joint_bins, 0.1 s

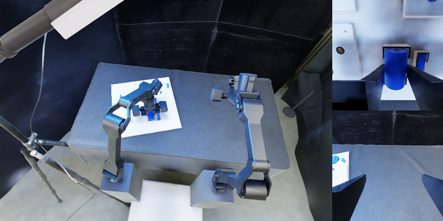R joints 1 71 74 -44 0 1, 357 -246 286, 77 2 -64, 1 -100 -2, 86. L joints -20 113 81 -58 0 -36, 340 124 37, 0 0 -100, 27 -96 0, 29. Camera -168 7 952, 51 3 -86, 8 -100 2

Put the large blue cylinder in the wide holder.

128 128 128 128 128 128 255 128 128 128 128 128 128 130
